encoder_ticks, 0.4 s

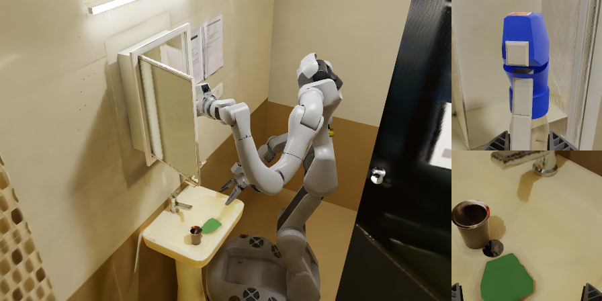R joints -99 -16 -21 -105 2 -28 1, 373 -62 46, 63 30 -71, 43 -90 0, 99. L joints 47 44 -13 -138 -89 76 5, 519 56 668, 62 -71 -32, -75 -66 1, 30. Camera 142 1563 1474, 11 -82 -56, -99 -14 0
920,1864,1809,852,2073,1734,2059,99,2577,2551,1896,482,1033,2914,2102,30

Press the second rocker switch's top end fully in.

919,1864,1811,851,2076,1737,2061,100,2409,2668,1981,562,809,2872,2236,0
